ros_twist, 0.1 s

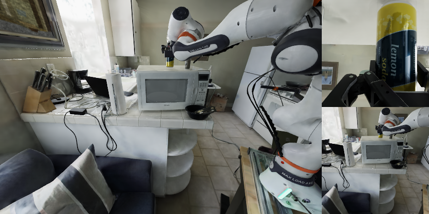R 720 -239 408, 49 -75 -45, 84 55 0, 58. Camera 322 585 403, 45 -79 -41, -87 -50 1

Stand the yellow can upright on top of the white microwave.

twist: {linear: {x: 0.000, y: 0.000, z: 0.000}, angular: {x: 0.00, y: 0.00, z: 0.00}}
gripper: {position: 0.018}
